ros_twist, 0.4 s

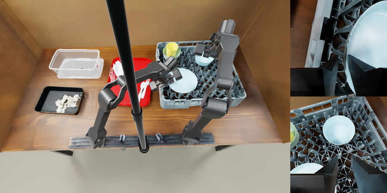R 389 -379 267, 54 -19 -82, -33 -94 0, 20. L 315 -158 112, 27 -35 -90, 22 -89 41, 15. Camera -181 -22 859, 48 0 -87, -2 -100 -2

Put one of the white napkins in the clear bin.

right_twist: {linear: {x: 0.000, y: 0.000, z: 0.000}, angular: {x: 0.00, y: 0.00, z: 0.00}}
right_gripper: {position: 0.020}
left_twist: {linear: {x: 0.058, y: 0.138, z: 0.092}, angular: {x: 0.15, y: -0.11, z: 0.06}}
left_gripper: {position: 0.043}
